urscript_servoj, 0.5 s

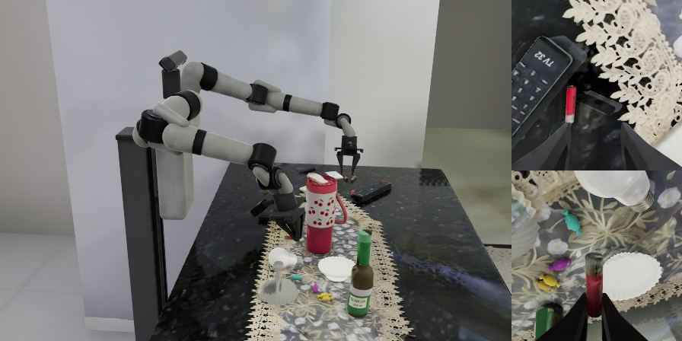R joints -36 91 -31 -102 -49 -52 -33, 415 -424 130, 31 2 -95, 40 91 15, 9. L joints -61 27 -46 -55 -7 10 -81, 584 196 91, -3 -27 -96, -100 0 4, 36. Camera 438 -1755 800, -9 93 -34, 100 10 0
servoj([-0.6266, 1.5898, -0.5458, -1.7839, -0.8577, -0.9102, -0.5776]) # right
rq_move(229) # right
servoj([-1.0616, 0.4791, -0.8039, -0.9517, -0.1250, 0.1822, -1.4208]) # left
rq_move(154) # left

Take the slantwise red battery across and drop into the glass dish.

servoj([-0.7587, 0.7700, -0.2379, -1.1498, -1.2492, -1.2645, -0.9747]) # right
rq_move(241) # right
servoj([-1.0028, 0.3977, -0.7108, -0.8011, -0.3579, -0.0154, -1.3004]) # left
rq_move(152) # left
